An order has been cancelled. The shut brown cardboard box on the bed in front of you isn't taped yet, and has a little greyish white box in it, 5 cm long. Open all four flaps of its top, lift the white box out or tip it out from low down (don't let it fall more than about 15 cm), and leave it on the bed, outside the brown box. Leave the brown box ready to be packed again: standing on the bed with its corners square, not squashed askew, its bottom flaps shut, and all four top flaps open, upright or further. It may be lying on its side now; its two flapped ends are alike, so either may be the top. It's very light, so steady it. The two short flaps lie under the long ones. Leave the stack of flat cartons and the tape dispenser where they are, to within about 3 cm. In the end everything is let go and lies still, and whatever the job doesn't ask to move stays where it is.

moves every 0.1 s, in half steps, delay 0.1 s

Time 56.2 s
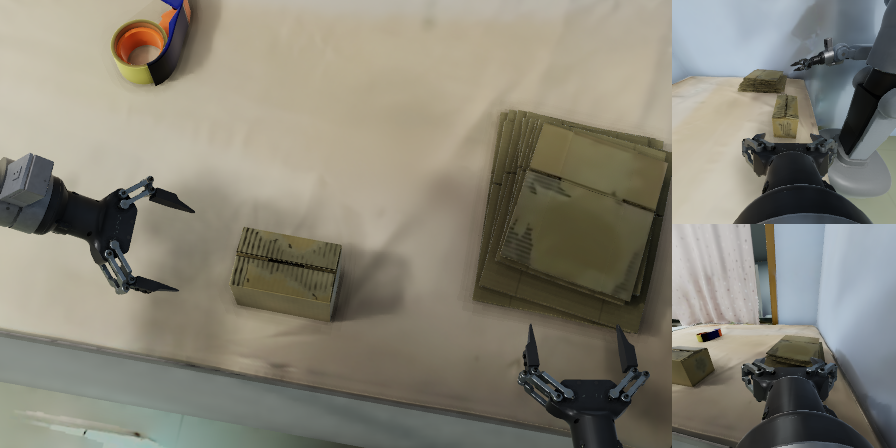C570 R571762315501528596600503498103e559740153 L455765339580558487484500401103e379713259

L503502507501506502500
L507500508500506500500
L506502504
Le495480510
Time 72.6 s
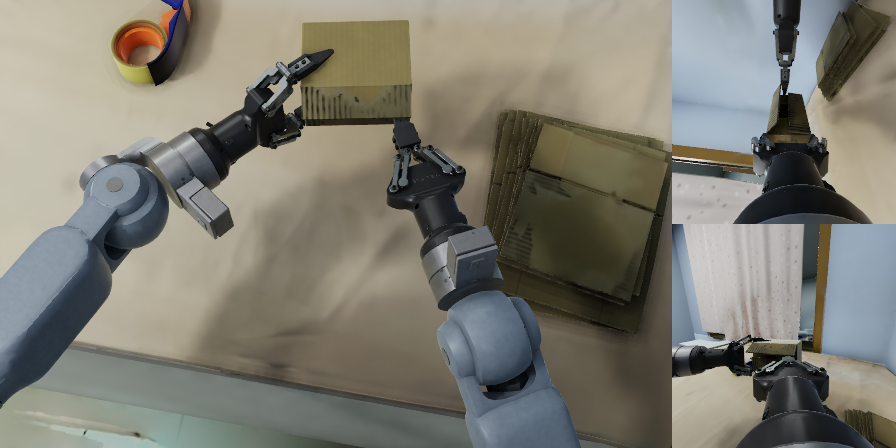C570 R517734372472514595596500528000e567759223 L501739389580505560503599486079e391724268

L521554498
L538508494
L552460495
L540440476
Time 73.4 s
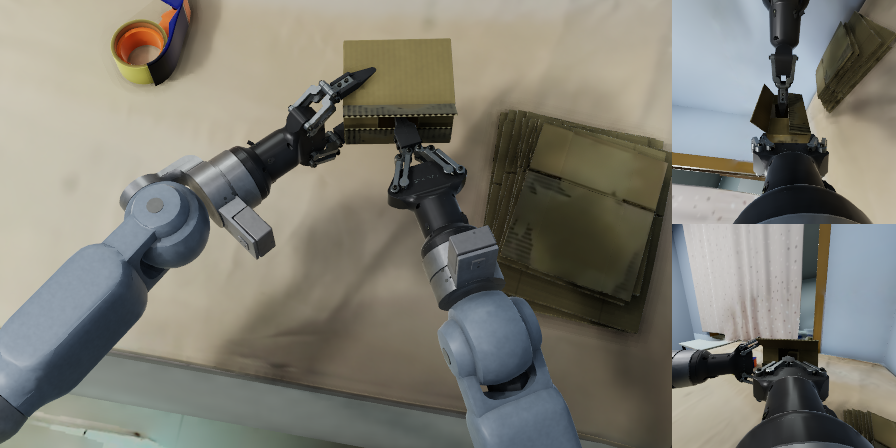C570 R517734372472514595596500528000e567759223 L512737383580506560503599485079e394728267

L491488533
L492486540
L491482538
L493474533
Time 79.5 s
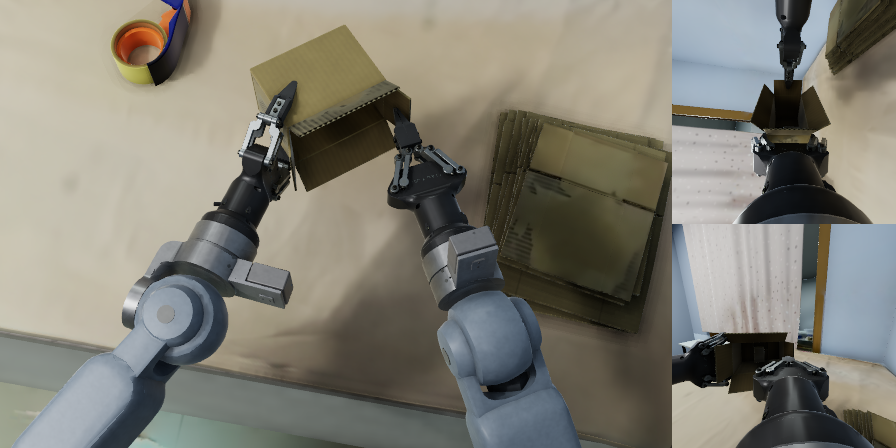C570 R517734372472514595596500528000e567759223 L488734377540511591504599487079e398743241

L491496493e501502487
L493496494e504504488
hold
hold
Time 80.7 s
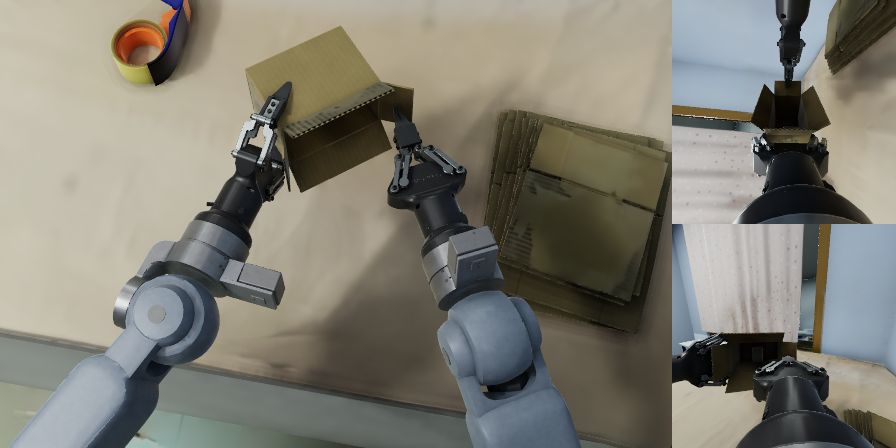C570 R517734372472514595596500528000e567759223 L486735379541510591504599487079e398742240

L473516523501514504490
L471526503505530507490
L450532494507528512490
L462536478504528511490
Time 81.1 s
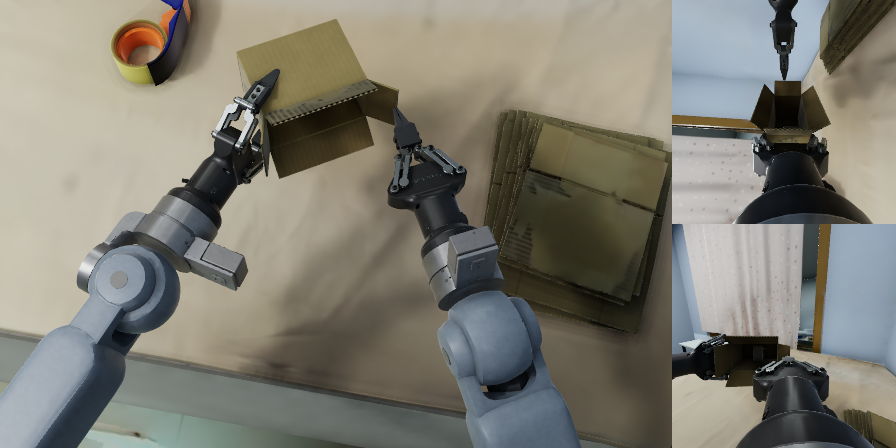C570 R517734372472514595596500528000e567759223 L482737382553509584499599490079e393737242

L467536464507530512490
L462536457510528513490
L465540449508520516490
L473536446510512515490
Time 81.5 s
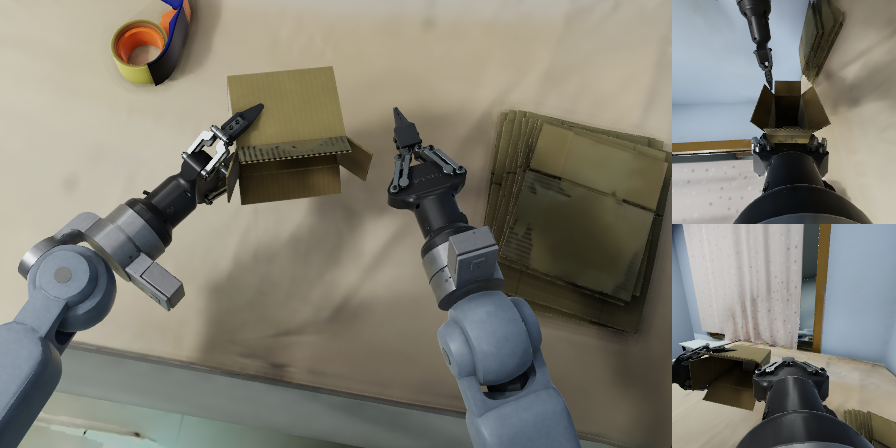C570 R517734372472514595596500528000e567759223 L477743374569510572489599497079e383728239

L482528449509510512490e480476465
L490516469505506507490e491490478
L491508478506500504490
L494506472507500506490
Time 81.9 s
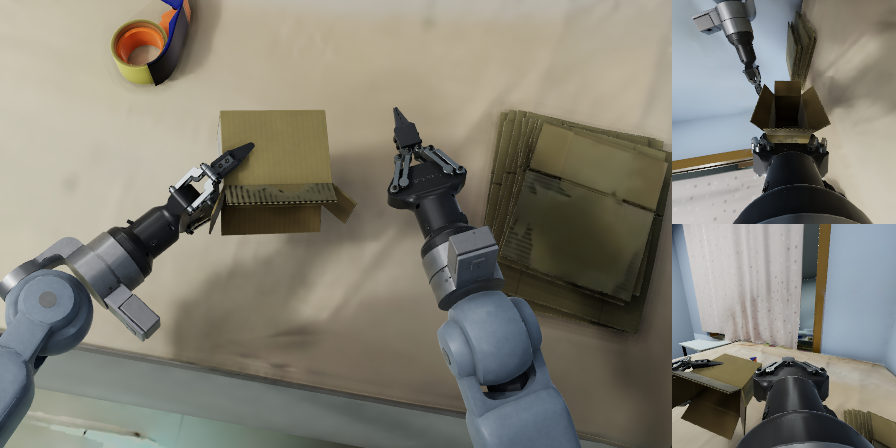C570 R517734372472514595596500528000e567759223 L474748365572511568482598504079e379723233

L495512470505502507490
L494506479506502504490
L493506483503500503490
L495504487503500503490
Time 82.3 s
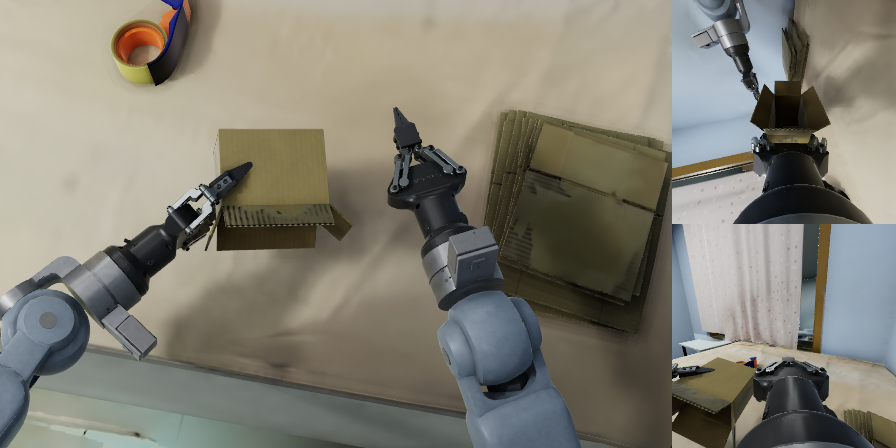C570 R517734372472514595596500528000e567759223 L473750360573511568478597508079e378721230

L498500490
L496502491503500503490
L496502491
L496502491503500503490
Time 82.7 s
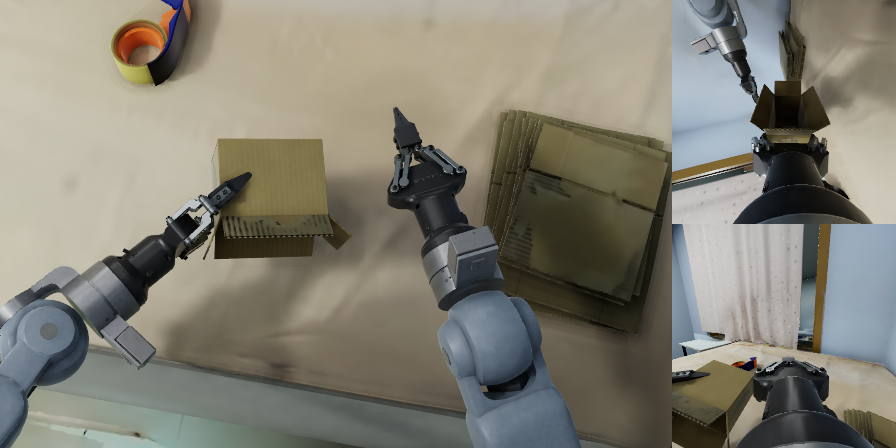C570 R517734372472514595596500528000e567759223 L472751357572511568477597509079e377719228

L497502493
L497500497524502523490
L498498501547506544490
L500498500554508550490
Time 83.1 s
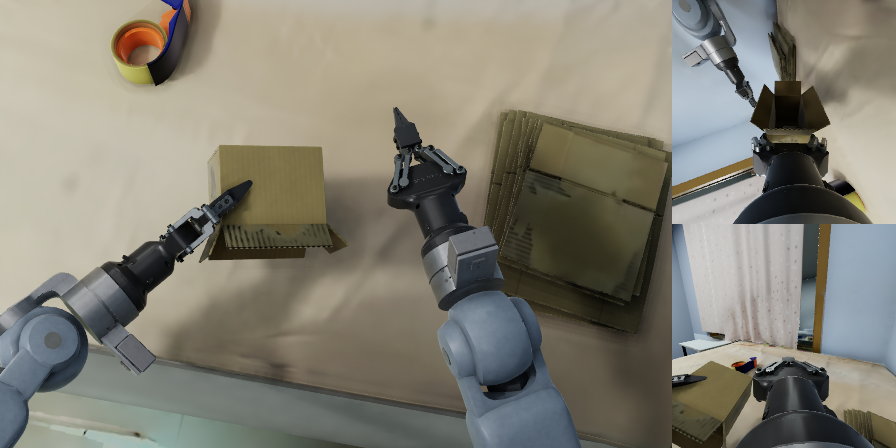C570 R517734372472514595596500528000e567759223 L472751356572511569465591522079e376718228

L500498500552508551490
L498496501552508551490
L500496500554510550490
L502498499554508550490
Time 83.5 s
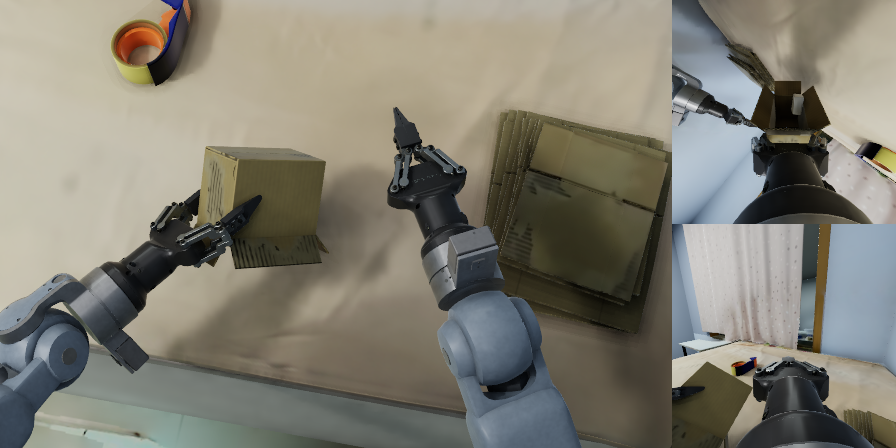C570 R517734372472514595596500528000e567759223 L472752356572511569438556555079e374714230

L499500503554508550490
L500498500531504529490
L497498503507500506490
hold
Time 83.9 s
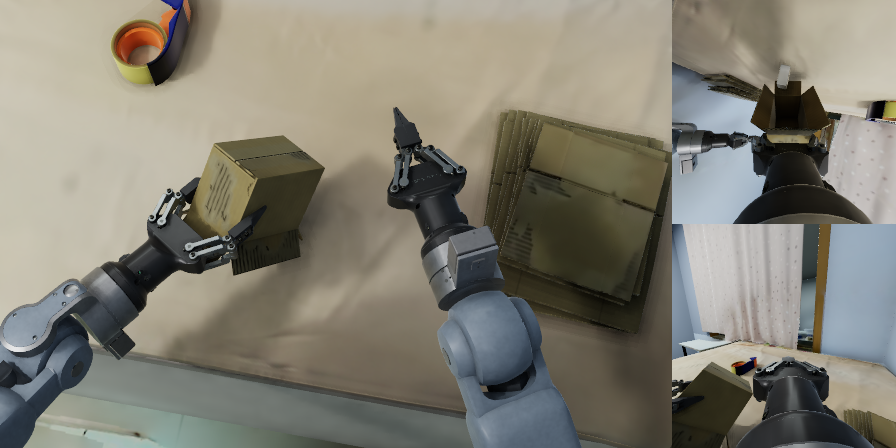C570 R517734372472514595596500528000e567759223 L472752356571511569430520569079e373711232

hold
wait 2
L502478516487498494490
L504458533474496489490
L507436540473496487490
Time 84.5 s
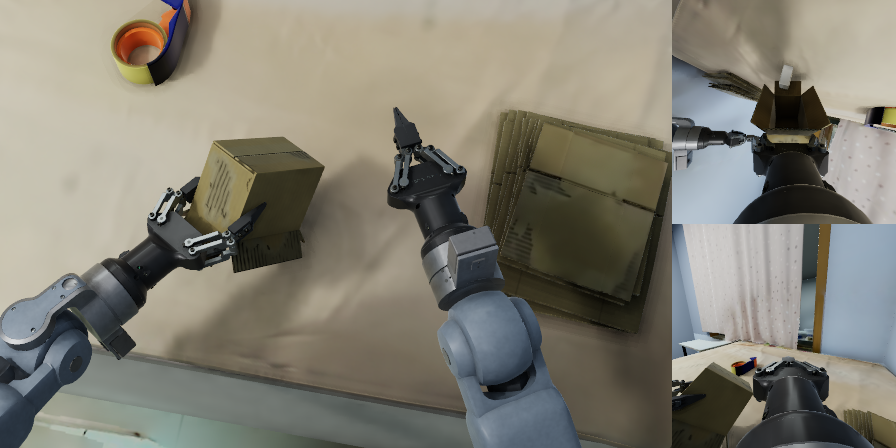C570 R517734372472514595596500528000e567759223 L472750358571514569430528566079e372710233

L506438538472496487490
L505462524457492465490
L504480509442486445490
L502504499435482437490
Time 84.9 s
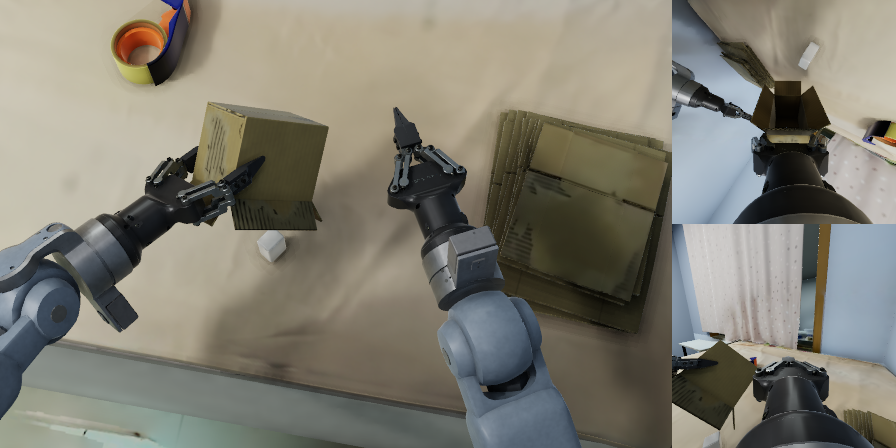C570 R517734372472514595596500528000e567759223 L473741364571520567437560549079e372710237

L498500501436482439490
L499502498436482439490
L498500501436482439490
L501502497435484437490
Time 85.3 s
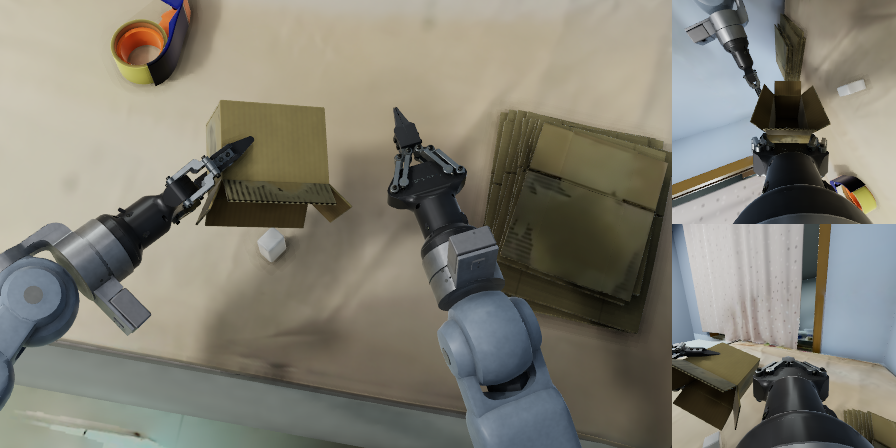C570 R517734372472514595596500528000e567759223 L473741364571520568471596503079e376717234

L500500500438484438490
L498502501436482439490e524538484
L498502501436482439490e528540483
L500498500436482439490
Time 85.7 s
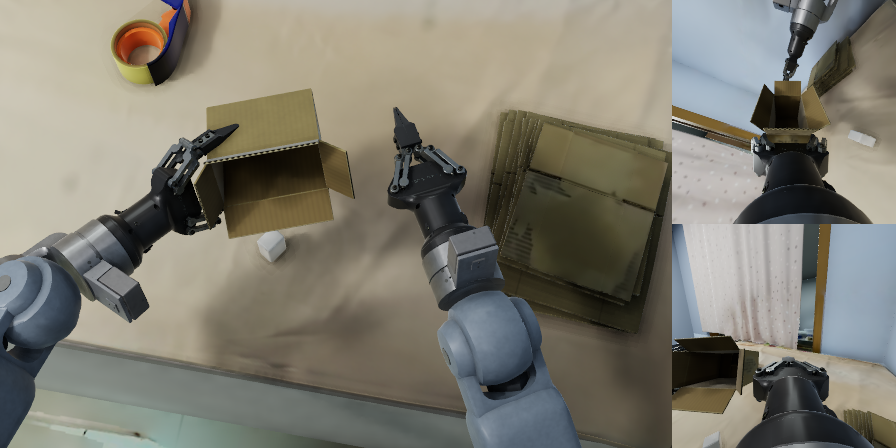C570 R517734372472514595596500528000e567759223 L473741365572519567519587455079e380724231

L500500500436482439490
L481520495451486463490
L460542490463490488490
L465536492478494500490
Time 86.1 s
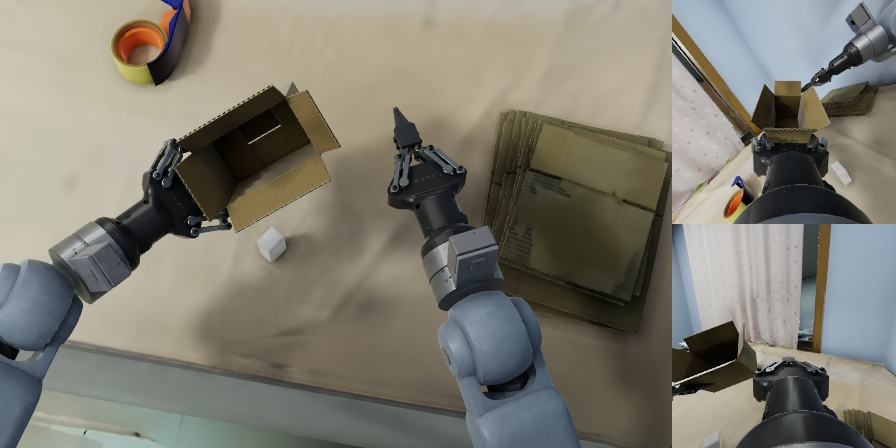C570 R517734372472514595596500528000e567759223 L470744364570523567550551430079e383729228

L465536492478494500490e498496490
L457548489471494496490e496496491
L464534495480494497490
L463538493478494500490
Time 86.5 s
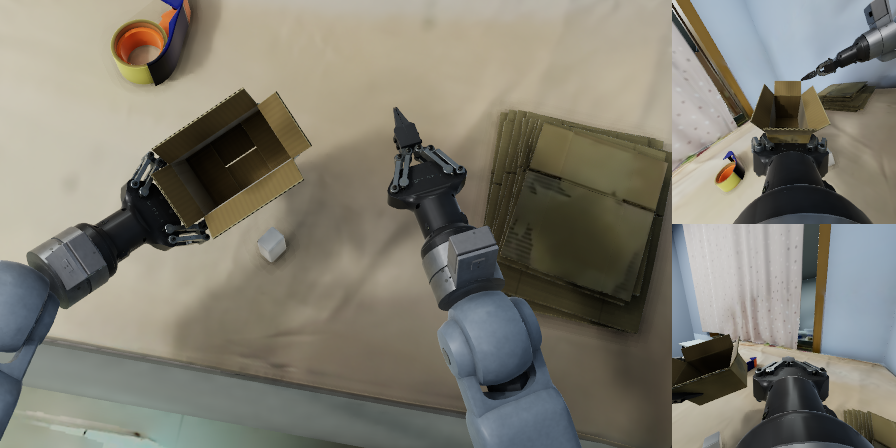C570 R517734372472514595596500528000e567759223 L463752362568533565554538425079e382727226

L457546489470492499490
L464538495478494500490
L464536495478494498490
L455548489469492497490
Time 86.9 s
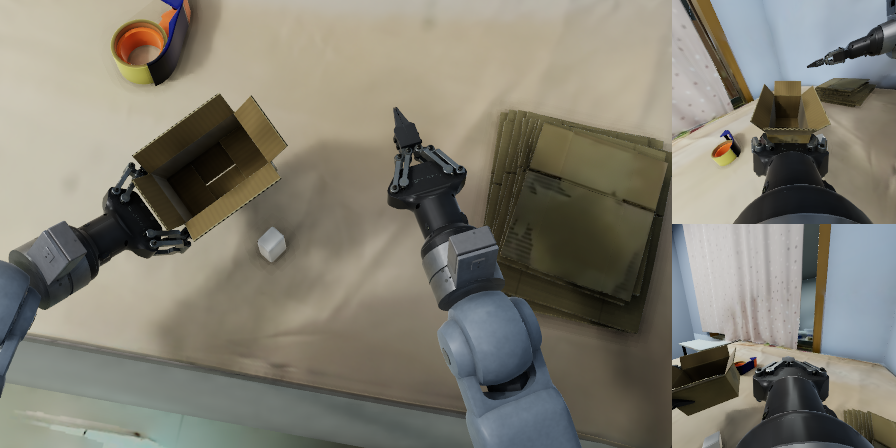C570 R517734372472514595596500528000e567759223 L456760361566543562558524422079e380724226

L462534496478494500490
L466534494480494499490
L463540493476494499490
L464538495478494498490
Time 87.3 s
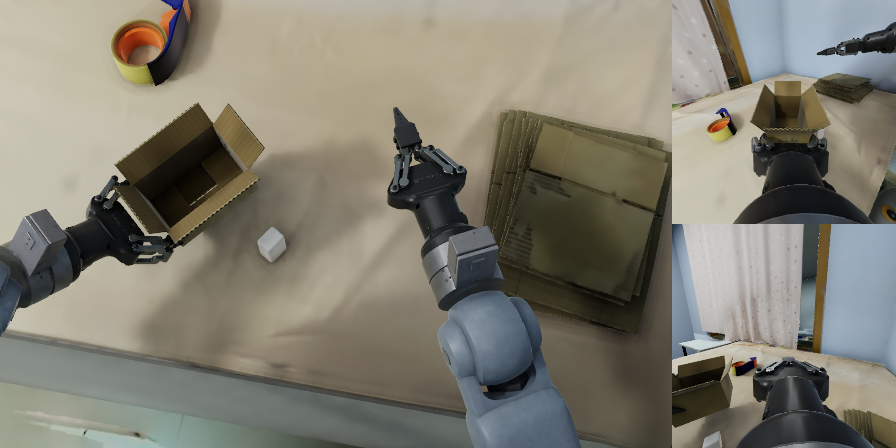C570 R517734372472514595596500528000e567759223 L448769359564553556562509422079e379722228

L475532497487496499490
L484532498491498499490
L489528498494498500490
L491522499496498500490
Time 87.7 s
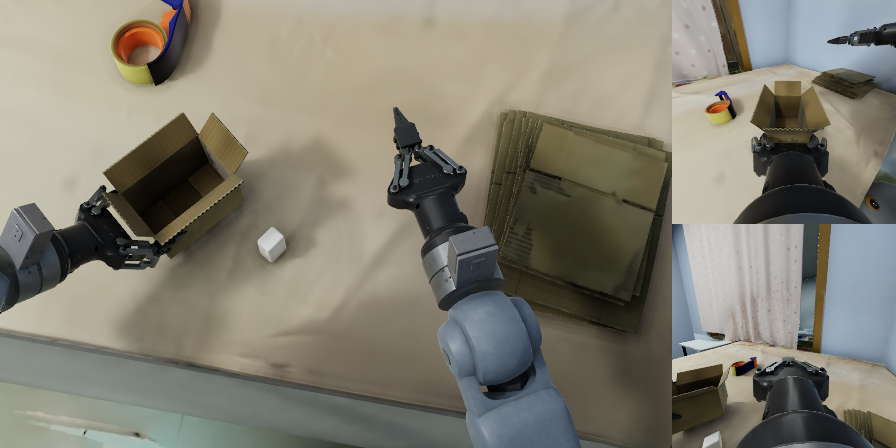C570 R517734372472514595596500528000e567759223 L444775358563558552564501423079e378722229

L495518498
L499516498
L502514499
L502512499
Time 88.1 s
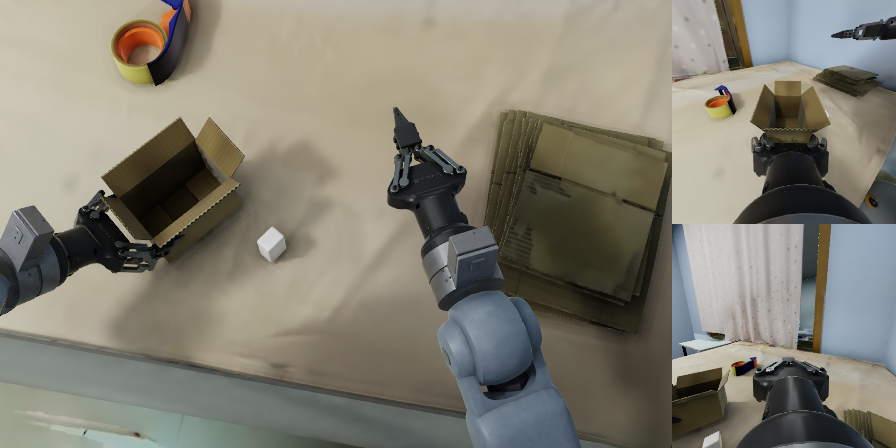C570 R517734372472514595596500528000e567759223 L443779358562559552564499423079e379722230

L500512500
L500512500e498496505
L500512500e496494506
L499512496
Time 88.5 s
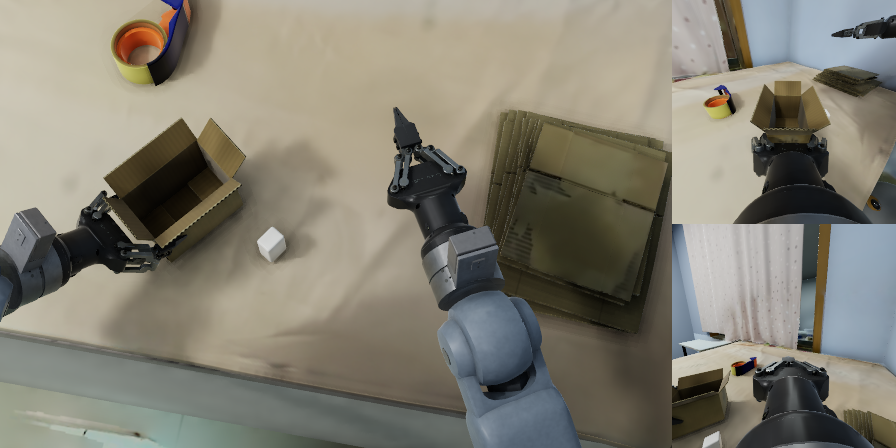C570 R517734372472514595596500528000e567759223 L443780358563558552564500423079e379722230

L498512494
L498510494
L498510494
L498510494
L498510494
L498510494
L498510494
L498510494496500501514
L498510494496500501505
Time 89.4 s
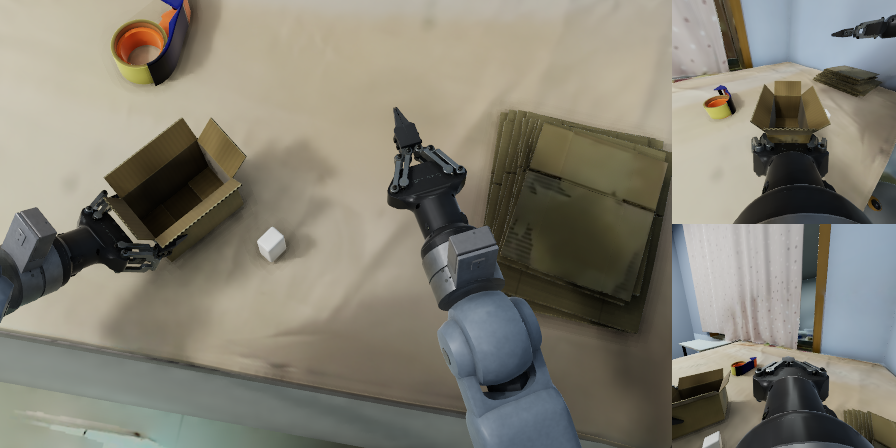C570 R517734372472514595596500528000e567759223 L443780358563558552564500423079e378722230

L499504498
L500492504
L500492504
L501494504
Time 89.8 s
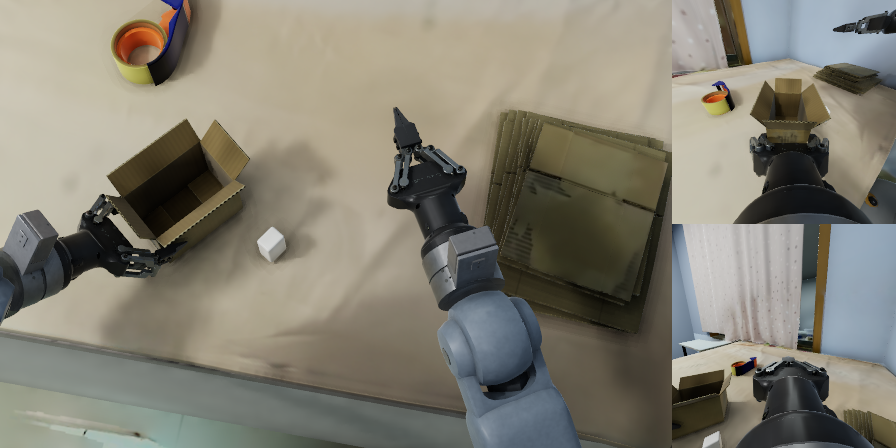C570 R517734372472514595596500528000e567759223 L443782357562559551564499423084e378722230

L501496502
L501498502500500500519
L500498500500500500519
L500500500500500500514
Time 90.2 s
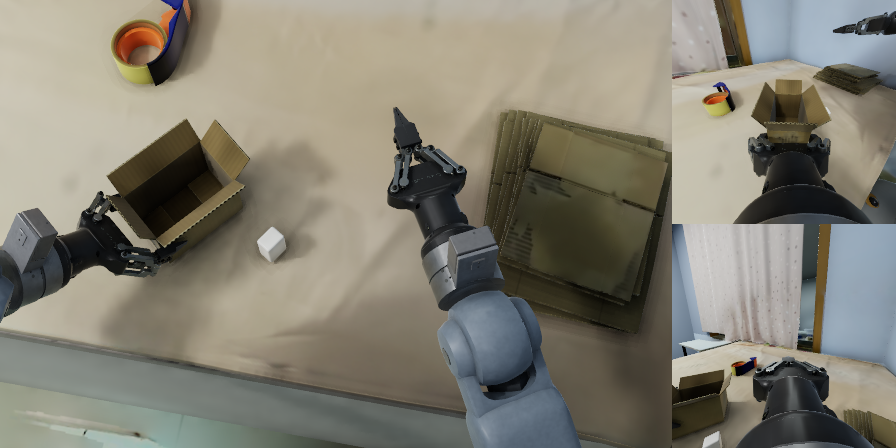C570 R517734372472514595596500528000e567759223 L443781358562559551564499423093e378722231

hold
hold
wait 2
L487488488
L474474476
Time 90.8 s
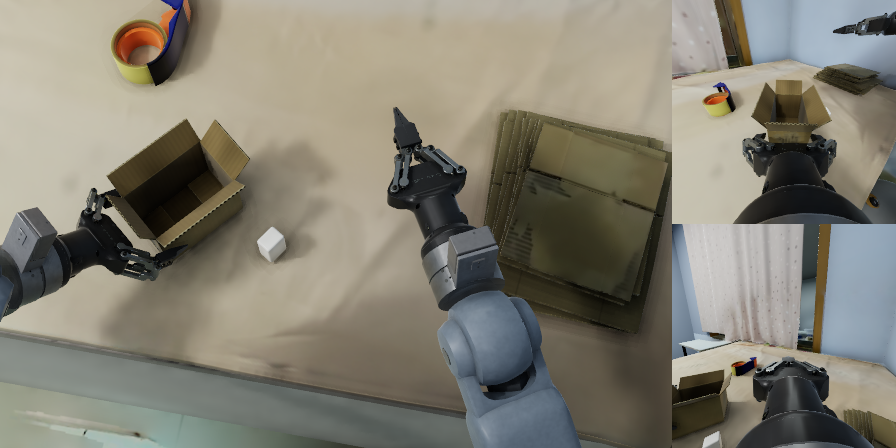C570 R517734372472514595596500528000e567759223 L442781357562559551564499423102e378721230

L457456465
L449450457
L443444451
L441442448
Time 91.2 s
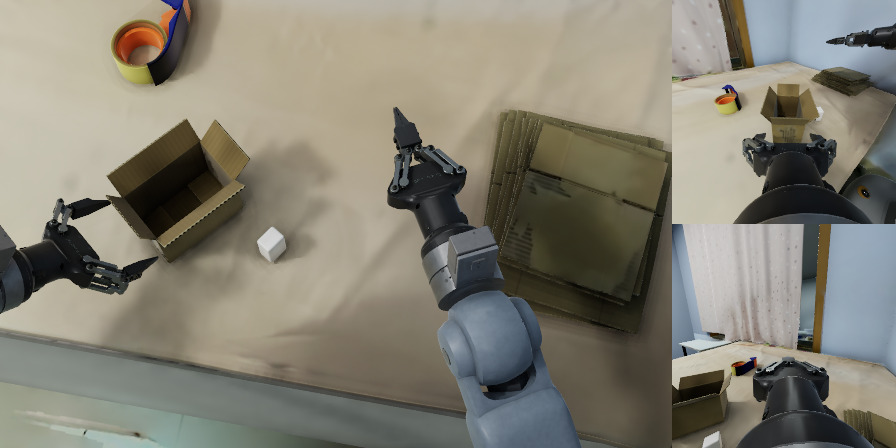C570 R517734372472514595596500528000e567759223 L433772350562559551564499423102e375715222

L464466469
L490492491
hold
hold
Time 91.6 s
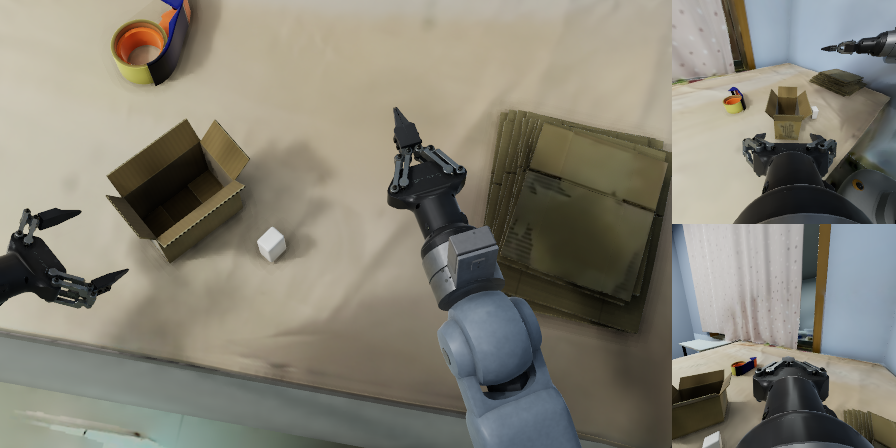C570 R517734372472514595596500528000e567759223 L427766345562559551564499423102e374711216

hold
hold
hold
hold
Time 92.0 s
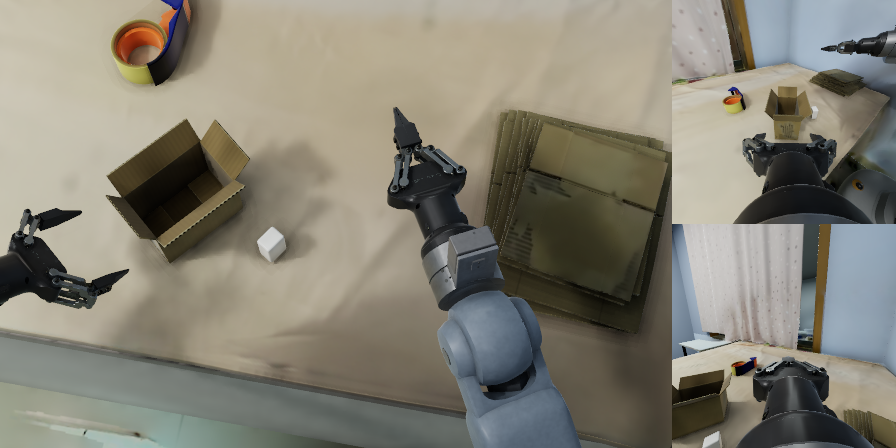C570 R517734372472514595596500528000e567759223 L427766345562559551564499423102e374711216

hold
hold
hold
hold
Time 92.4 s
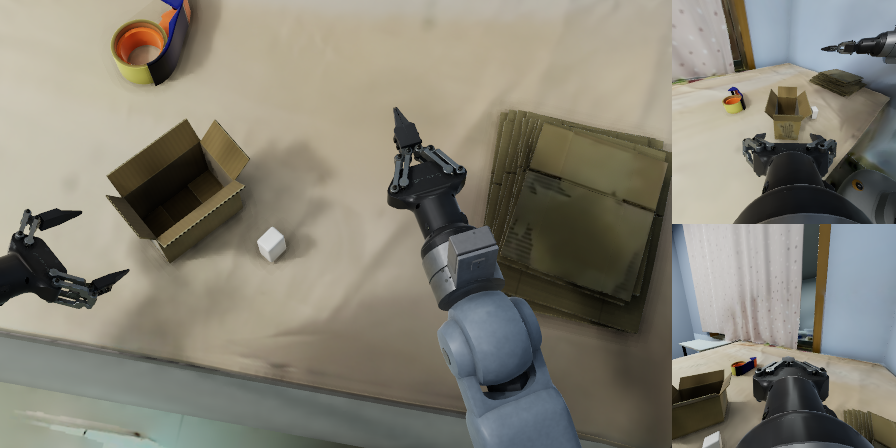C570 R517734372472514595596500528000e567759223 L427766345562559551564499423102e374711216

hold
hold
hold
hold
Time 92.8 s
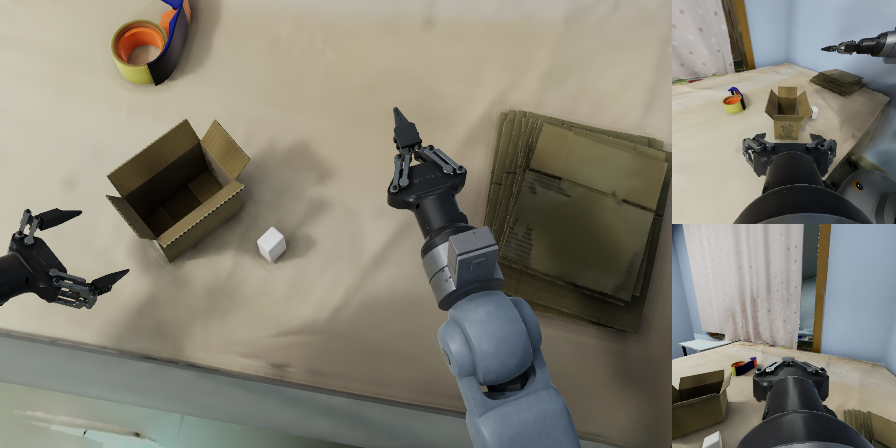C570 R517734372472514595596500528000e567759223 L427766345562559551564499423102e374711216

done
